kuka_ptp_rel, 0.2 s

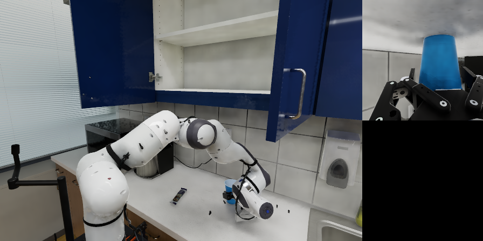R joints -18 59 -11 -91 102 110 -150, 707 -138 62, 66 67 -35, -72 70 -2, 87. Camera -249 -474 696, 79 58 -21, 60 -80 0

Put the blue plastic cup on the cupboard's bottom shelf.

PTP_REL {A1 0.09, A2 -0.03, A3 0.03, A4 0.03, A5 -0.11, A6 0.10, A7 0.41}
